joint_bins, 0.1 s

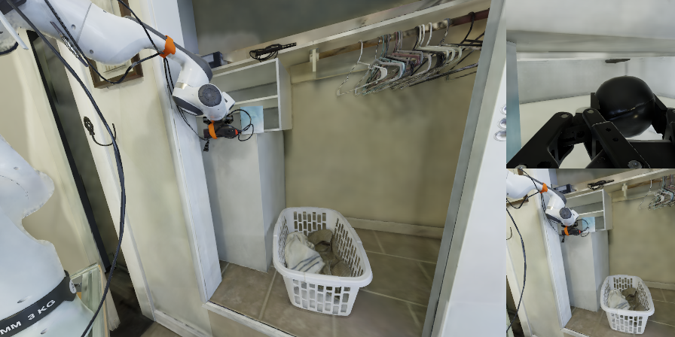R joints -15 -5 23 -121 102 134 -113, 654 216 878, 59 78 -20, -79 61 4, 49. Camera 158 -516 824, 68 70 -23, 70 -71 -9

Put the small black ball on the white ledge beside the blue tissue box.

130 134 130 133 128 132 127 25
